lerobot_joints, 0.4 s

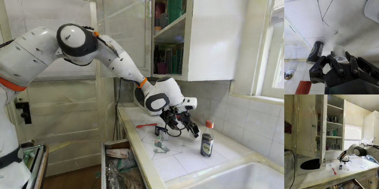R joints -2 44 -17 -95 29 169 -14, 760 -261 64, 48 -20 -85, 41 91 1, 56. Camera 209 -572 390, 56 80 -20, 82 -57 0
{"j1.pos": -2.3, "j2.pos": 44.5, "j3.pos": -16.7, "j4.pos": -94.6, "j5.pos": 28.5, "j6.pos": 168.8, "j7.pos": -14.3, "grip.pos": 63}

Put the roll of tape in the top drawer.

{"j1.pos": -0.2, "j2.pos": 41.5, "j3.pos": -18.7, "j4.pos": -98.1, "j5.pos": 27.7, "j6.pos": 168.8, "j7.pos": -13.2, "grip.pos": 18}
